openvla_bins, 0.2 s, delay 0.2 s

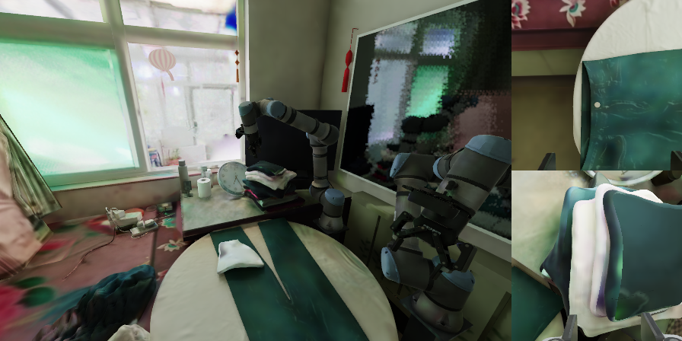R 11 -101 1224, 21 72 66, 44 -67 60, 52. L 367 222 476, -45 88 15, -33 -32 89, 88. Camera 792, 0 -94 -35

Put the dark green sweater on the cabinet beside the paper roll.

128 128 128 128 128 128 150 128 128 128 128 128 128 255
